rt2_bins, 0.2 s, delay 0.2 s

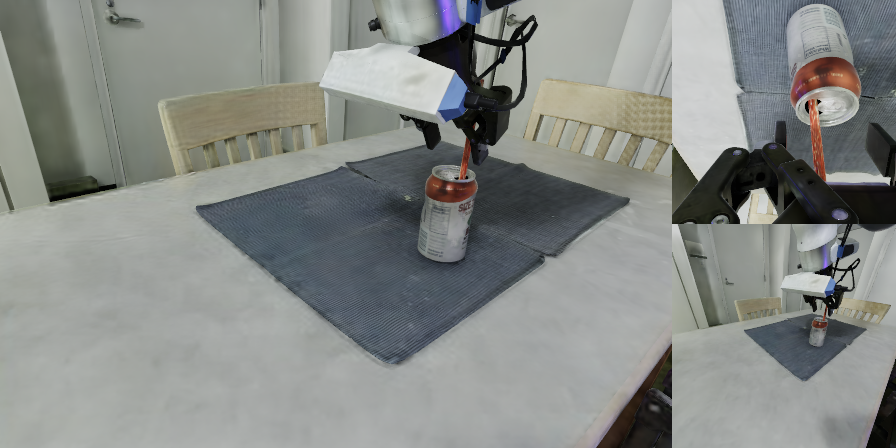R 472 68 162, 5 -55 -83, 100 6 2, 62. Camera 178 510 317, 67 -58 -46, -64 -77 4

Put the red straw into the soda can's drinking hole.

0 128 134 137 128 129 129 0
